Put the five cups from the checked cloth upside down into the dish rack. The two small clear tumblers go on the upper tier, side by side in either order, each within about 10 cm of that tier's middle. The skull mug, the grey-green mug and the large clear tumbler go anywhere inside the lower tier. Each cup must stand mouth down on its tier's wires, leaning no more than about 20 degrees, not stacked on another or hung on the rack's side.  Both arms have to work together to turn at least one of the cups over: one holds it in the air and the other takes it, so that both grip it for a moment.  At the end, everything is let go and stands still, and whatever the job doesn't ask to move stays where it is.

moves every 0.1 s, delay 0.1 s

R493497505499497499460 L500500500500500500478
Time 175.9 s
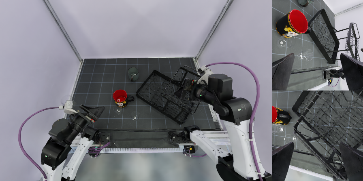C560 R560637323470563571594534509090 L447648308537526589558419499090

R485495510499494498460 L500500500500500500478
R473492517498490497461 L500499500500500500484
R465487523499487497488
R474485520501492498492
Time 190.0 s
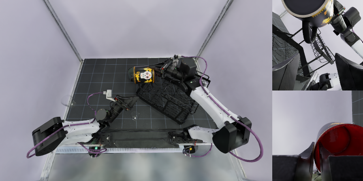C560 R516623359420508560499599485007 L498647328565469569518417446068

R504474486502491516494 L508479504507501497500
R502474486503491514494 L507481503507501497500
R500475486504491512494 L505482501506502498500
R498475487505492510494 L503482500506502498500
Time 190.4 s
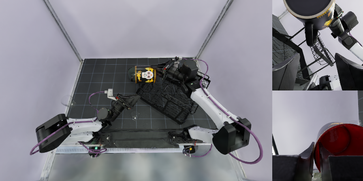C560 R518623358420504559493598483007 L499646329564467569517418445068

R498476487505492509494 L502483499506502499500
R498478487505492508494 L503483499505501499500
R498479488505492507494 L503484499505501499500
R498480489505493507494 L503486499504501499500
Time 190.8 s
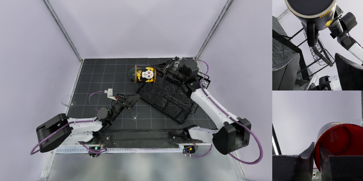C560 R518621358419502558490598483007 L500644329564465568516419444068

R499483491505494505494 L502492499503501500500
R499487493504496504494
R500492496503498502494
R500497500 L500502501
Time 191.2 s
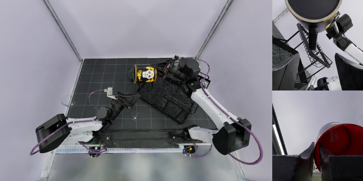C560 R517616355415495553485598486007 L500641329565462566514421441068

R500501503 L500502501
R501503504 L500502501
R501504504 L500502500
R501504504
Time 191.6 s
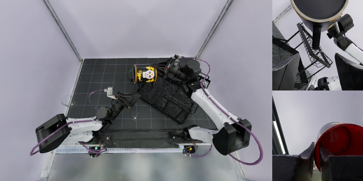C560 R517615354414494551485598487007 L500641329565462566514421441068

R501504504
R501504504
R500504504
R500504503
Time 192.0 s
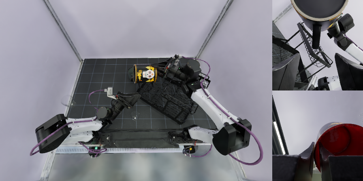C560 R517615354415494552485598487007 L500641329565462566515421441068

R500504502
R499504501
R499504501
R499503500
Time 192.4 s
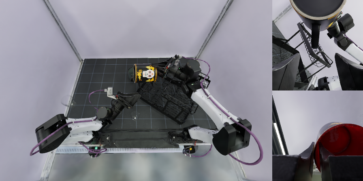C560 R517616355416494553485598487007 L500641329565462566515421441068

R499502500
hold
hold
hold
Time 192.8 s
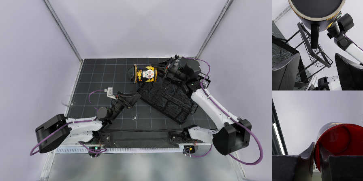C560 R517616355416495553486598486007 L500641329565462566515421441068

hold
R500501502496500502494
R501501504491500503494
R502503505489500504494 L504497506
R502506505488500505494 L508494511
R502504504490500504494 L515490517
R502502503493500503494 L520489522
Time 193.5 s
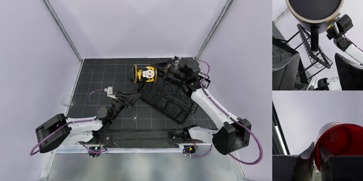C560 R517617356416497554484597481007 L501640330564462567515421441068

R501501502495500503494 L516494516
R501501502495500502494 L516496513499503501500
R501501502496500502494 L515497510499503501500
R501501502496500502494 L517496512499503501500
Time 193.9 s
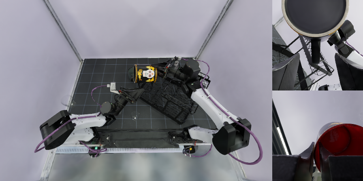C560 R518617356416497554483596478007 L505636336562461568516421441068

R501501502497500502494 L514498508499503501500
L512500507499503501500
L511500506499503501500
L512499507500503501500
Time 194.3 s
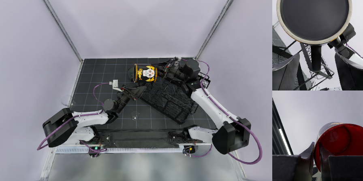C560 R518618356416498554481595475007 L508635339563462568516421441068

L511499508
L510499506
L509500506
L510499505
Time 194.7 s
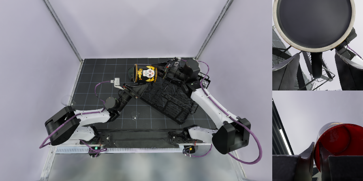C560 R518618357416498554481595475007 L510634341563462568516421441068

R500498499 L509500504
R500498499 L507501503
L506502502
L505503501
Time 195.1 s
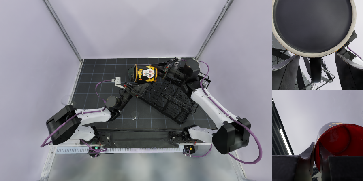C560 R518618357416498554481595475007 L511633341563462568516421441068

L505502501499502501460
L505502501499502501460
L504502501499502501460
L503502501499502500470
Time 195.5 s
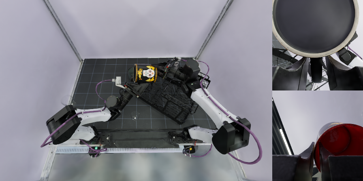C560 R518618356416497554481595475007 L512634342564462567516421441027

L501501500500501500474
L500499500500500499487
L500499500500500500486
L500499500500500500486
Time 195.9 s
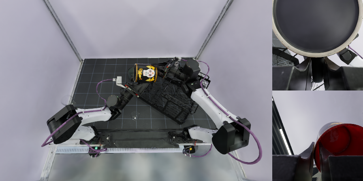C560 R518618357416497555481595476007 L512634342565463567515421441015

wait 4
R499500499500499500528
R499500499500499500528
R499500499500499499524
R499506499498499498500 L498493499503499498490
R499507499497499498500 L497492499503499498490
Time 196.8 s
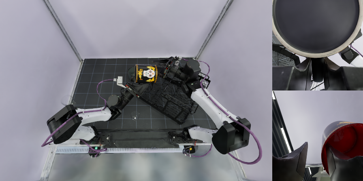C560 R518616357417495555479595478034 L513636342566466567516419443015

R499507499497499498500 L497492499503499498490
R499507499497499498500 L497492499503499498490
R507509498497499497500 L487489500504499497490
R516511497497499497500 L476486501505499497490
R529511496497500497500 L479484504505499501490
R539512496498501497500 L483483504505499506490
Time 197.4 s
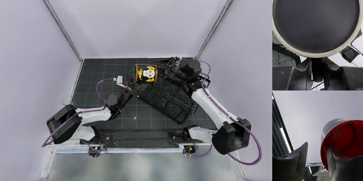C560 R521616356416496554481595477034 L510636343567467566517420442015

R545513493498502497500 L493483508504499511490
R546517491496502496500 L503485511504501515490
R537522493494501496500 L507479511506502513490
R537525494492501495530 L509474512508503511490
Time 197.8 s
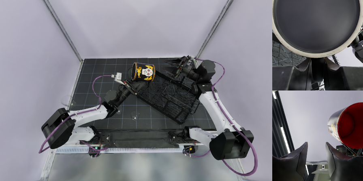C560 R536612353419494558481597483034 L509641349570482569533422446015

R538527494491502495530 L511475513509503511490
R538527495491503495522 L511476514509503510490
R539523490491504496500 L513482517509503512490
R538520486492504496500 L514488519508503514490
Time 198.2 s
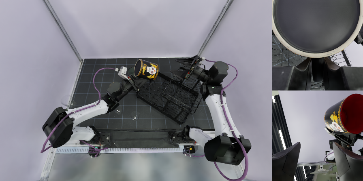C560 R547614351421498561484597482063 L512642353573492568543428445015

R533518488492504497500 L512486516508503511490
R511509484491504497500 L514488520508503513490
R489499480491505498500 L514488522509504514490
R472493480491505498500 L517489526510504516490
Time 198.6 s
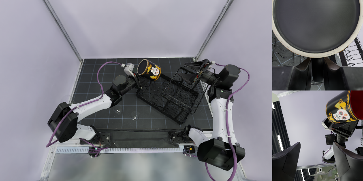C560 R556615347424502565486597480063 L516649359575509566555437445015

R464492483491506497500 L517490527510504516490
R473500495489507498500 L513486521510504511490
R476506505487510499500 L513488521509505512490
R477509509485512499500 L515489524509505514490
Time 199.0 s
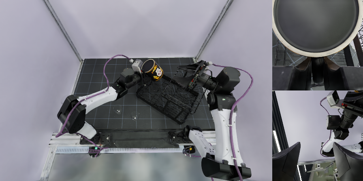C560 R543606335422503563489598483063 L520657365574526562566451443015

R473507507485512498500 L518491530510506516490
R471502502487511498500 L520494532510506518490
R476501505488513497500 L518500530509506519490
R480505507488514497500 L515502528508506519490
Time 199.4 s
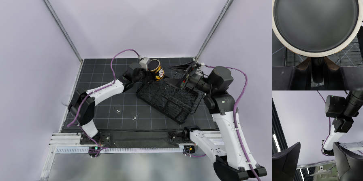C560 R530603331422507563490597476063 L525665374569544557571468438015

R489509512489514496500 L510494521508504513490
R494510514491513496500 L508491518508503511490
R497512515492512496500 L507487515509503509490
R495512513492510496500 L510482517509503507490
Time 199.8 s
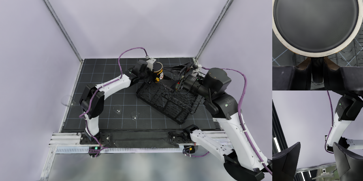C560 R526601329425509566489596474063 L526674378563557553573480435015

R494513511492507496500 L510480517510502505490
R495512512493507496500 L510480514509502504490
R497513512494507496500 L509479510509501503490
R496513511494506496500 L510478509508501502490
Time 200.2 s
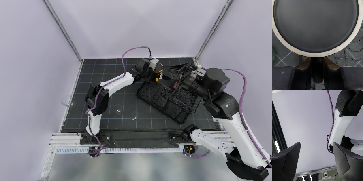C560 R524600328428511568488595472063 L526679382557564552573491432015

R497513510494505496500 L511477508508501501490
R497512510494505496500 L512477508508501501490
R496512510494504496500 L511477509508501500490
R496512509495504496500 L511475508508501498490
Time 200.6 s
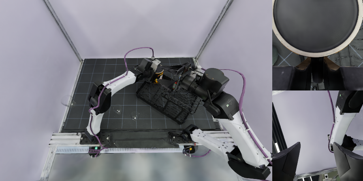C560 R523600328429512569488595472063 L526681382554568550571495430015

R497513510495504497500 L510473508508500496490
R499514510495504497500 L510471507508499495490
R499514510495504497500 L511468508508499494490
R499514510495504496500 L511468508508499493490
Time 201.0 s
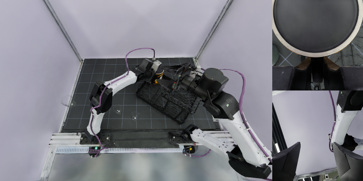C560 R523599328429512569488595471063 L526682382552570550571498429015

R499514510495503496500 L512468507508499493490
R499513509496503496500 L511470507507499493490
R499510506497502497500 L509474506506499494490
R500504503 L507477505505499494490
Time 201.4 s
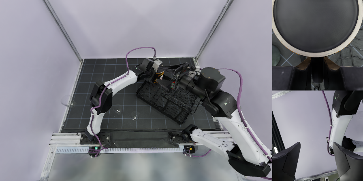C560 R522602330431516571490594468063 L528680382553568551571499429015

L504483505504499495490
R500498499 L500488503502499497490
R500497498 L499491501
R500497498 L498492500
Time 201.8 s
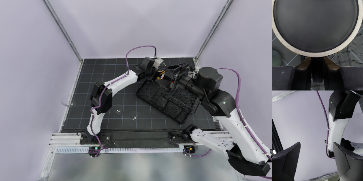C560 R522604331432518571491594467063 L530677384555564554570499429015

R500497498 L498493499
L498493499
L498493499
L498493499
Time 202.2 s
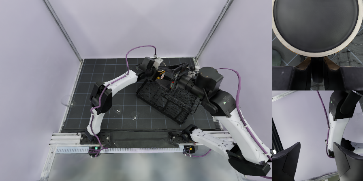C560 R522603331432518571490594467063 L530676384555564554571499429015

L499496499
hold
L499503499
L499505499
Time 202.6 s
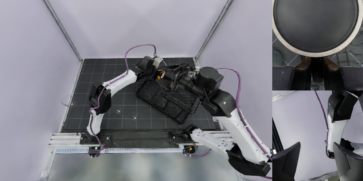C560 R522603331432518571490594467063 L529674384556562555571499429015

L499505499
L499514497499501502490
L499522495499502503490
L499534494499502503490
L498546494499502504490
L498554494499502504490
L499554495499502503490
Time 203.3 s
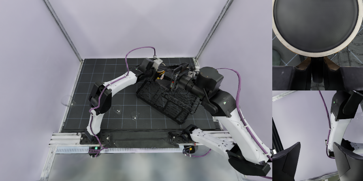C560 R522603331432518571490594467063 L529679383555564554571499429015

L502549498
L503547500
L503544500
L502545499
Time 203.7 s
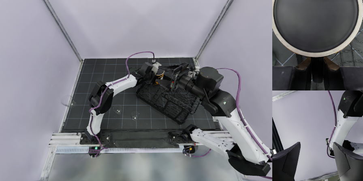C560 R522603331432518571490594467063 L528686383556563554571499429015

L501543498499502504490
L500543497498501505490
L499543496497502505490
L498543495497502506490
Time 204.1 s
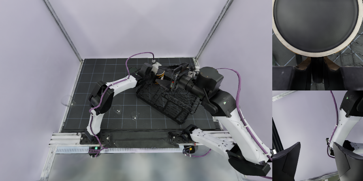C560 R522603331432518571490594467063 L529686383557560556571499429015

L498544494496502506490
L497545494496502506490
L497543494496502506532
L497533494496501506532
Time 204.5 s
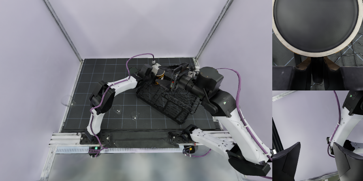C560 R522603331432518571490594467063 L529690383557561556571499429016

L499515496498501503529
L495515493496500505500
L490521490493500507500
L489522490493500507500
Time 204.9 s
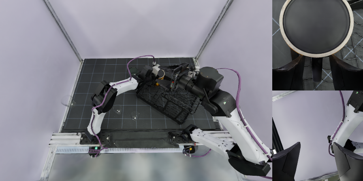C560 R522603331432518571490594467063 L532691385559557558570500428046

L490522489493500507500
L485513484493500507500
L480503480493500507500
L473487473494500505500
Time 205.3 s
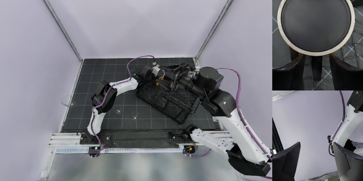C560 R522603331432518571490594467063 L530694383557561555570500428046

L469465469497500503500
L466443483497494501500
L465431499496487500500
L465445518495482500500
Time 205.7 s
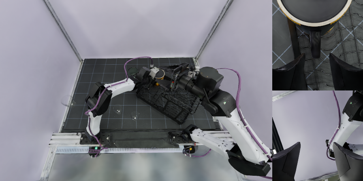C560 R522603331432518571490594467063 L523686376554565554570500429046

L462464529493479501500
L456479535491478502500
L464491525492483503500
L466501524491483503494
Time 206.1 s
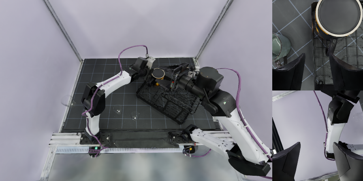C560 R522603331432518571490594467063 L515673388545565561581498442046

L465508522491482504494
L463506528491480503500
L457503532492478502500
L451502532493477502500
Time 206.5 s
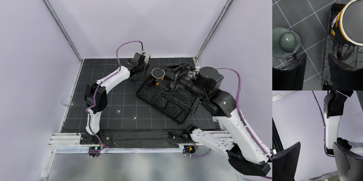C560 R522603331432518571490594467063 L507676395535570563588497453041

L451503528493477502500
L452506524493478502500
L455508521493479502500
L458509517493481502500
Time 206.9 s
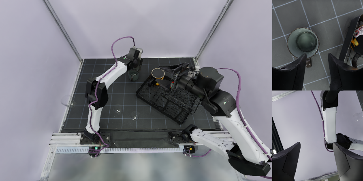C560 R522603331432518571490594467063 L495677404522573565596497471041

L462507515494483502500
L472504509495487501500
L476503506496488501500
L479504504496489500500
